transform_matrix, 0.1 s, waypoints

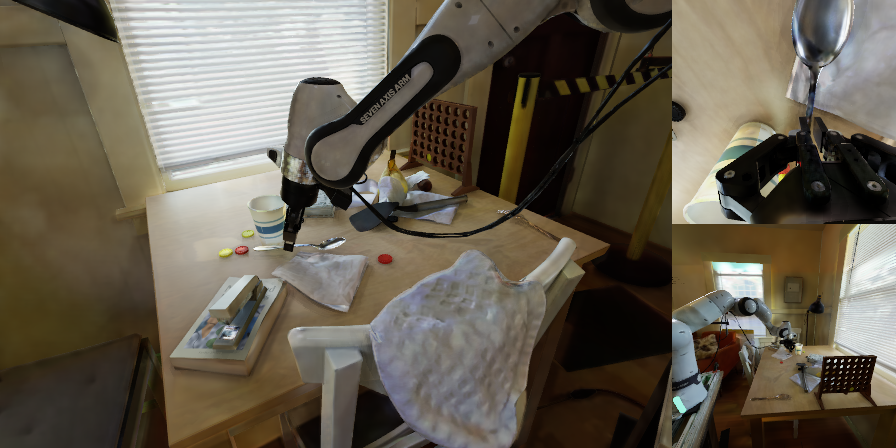R 725 347 41, 25 13 -96, -66 75 -7, 12. Camera 167 734 441, 64 -61 -47, -71 -70 -6
matrix: -0.710 -0.658 0.253 0.725 -0.648 0.750 0.133 0.347 -0.277 -0.069 -0.958 0.041; gripper: 0.012

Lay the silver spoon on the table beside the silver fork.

matrix: -0.704 -0.666 0.247 0.708 -0.656 0.743 0.136 0.344 -0.274 -0.067 -0.959 0.060; gripper: 0.000
